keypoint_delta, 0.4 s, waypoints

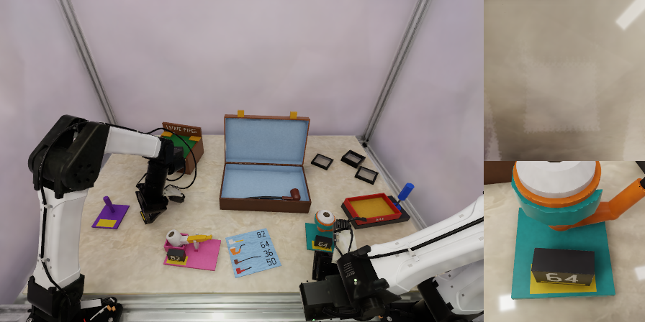R 230 568 299, 11 61 79, 99 0 -13, 59. L -291 621 464, -32 92 -23, 56 -1 -83, 43. Camera 638, 1 65 76, 100 -1 0

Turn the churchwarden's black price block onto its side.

R500500500496500501505500499 L481449491545516560598519491
